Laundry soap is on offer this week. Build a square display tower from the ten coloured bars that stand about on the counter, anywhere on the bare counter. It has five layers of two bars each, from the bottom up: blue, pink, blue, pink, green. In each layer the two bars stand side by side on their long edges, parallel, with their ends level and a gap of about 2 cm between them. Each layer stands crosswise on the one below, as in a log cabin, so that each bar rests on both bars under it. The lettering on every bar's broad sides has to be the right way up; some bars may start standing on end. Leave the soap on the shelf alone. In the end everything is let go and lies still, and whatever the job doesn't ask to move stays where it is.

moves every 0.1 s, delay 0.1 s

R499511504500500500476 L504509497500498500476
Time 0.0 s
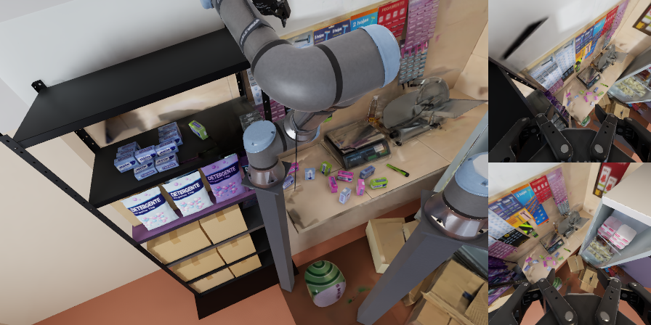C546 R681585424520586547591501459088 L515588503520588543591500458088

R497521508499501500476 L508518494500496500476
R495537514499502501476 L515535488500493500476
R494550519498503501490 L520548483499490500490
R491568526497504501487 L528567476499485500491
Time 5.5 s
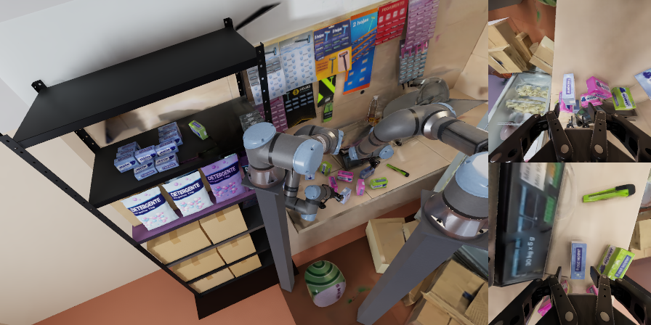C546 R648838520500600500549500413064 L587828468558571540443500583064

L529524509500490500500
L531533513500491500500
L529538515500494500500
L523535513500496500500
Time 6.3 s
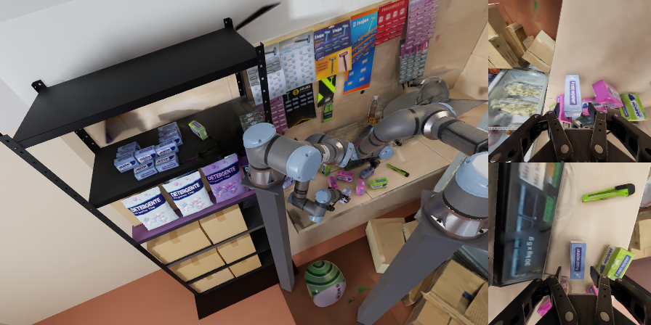C546 R648838520500600500549500413064 L598840472554571545436500577064

L503507502
L501504501500500500460
L501502500500500500460
L500501500500500500460
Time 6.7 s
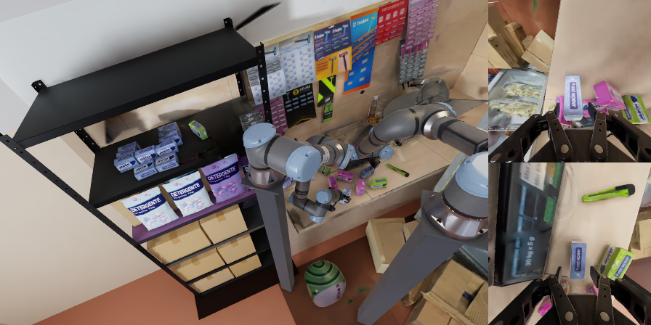C546 R648838520500600500549500413064 L599842473554571546436500577064

hold
L500501500500500500460
L500501500500500500463
L500501500500500500463
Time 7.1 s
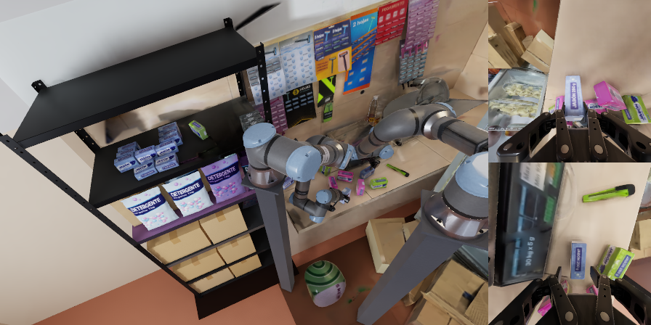C546 R648838520500600500549500413064 L599842473554571546436500577037

L500501500500500500463
L499494499
L499487499
L495475501495499506490
L492463504490498511490
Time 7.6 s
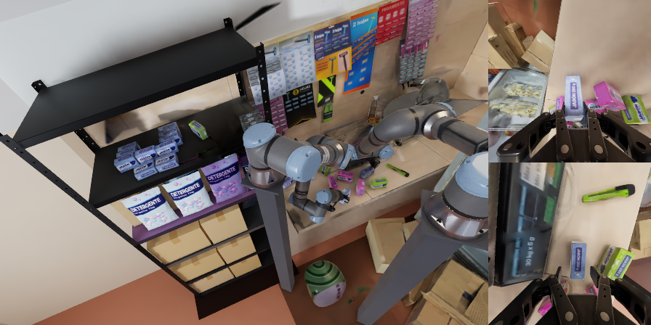C546 R648838520500600500549500413064 L599841473554571545436500577037

L478460511481494521490
L463461515473490530490
L449470519466486536490
L440477520461483539490
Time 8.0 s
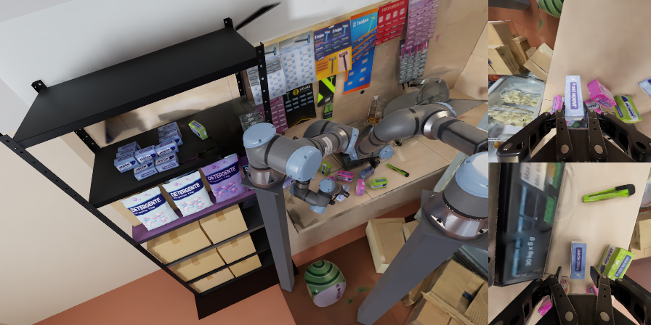C546 R648838520500600500549500413064 L595833475540584537433500574037

L435486520457479539490
L433492519455477538490
L433499518452474535490
L434503518451472532490
